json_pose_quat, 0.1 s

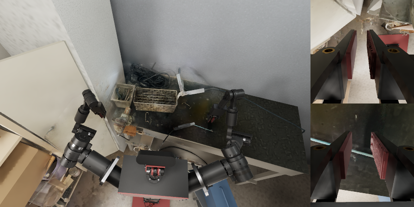R 438 -429 92, -2 3 -100, -2 -100 -2, 25. L 395 442 107, 7 -1 -100, -5 -100 1, 13. Camera -187 6 1314, 52 2 -85, 7 -100 2
{"right": {"position": [0.438, -0.429, 0.092], "rotation": [0.013, -1.000, 0.009, 0.012], "gripper": 0.025}, "left": {"position": [0.395, 0.442, 0.107], "rotation": [0.005, 0.999, -0.022, 0.036], "gripper": 0.013}}

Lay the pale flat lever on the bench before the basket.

{"right": {"rotation": [0.012, -1.000, 0.008, 0.012]}, "left": {"position": [0.445, 0.353, 0.145], "rotation": [-0.001, 0.983, -0.139, 0.120], "gripper": 0.015}}
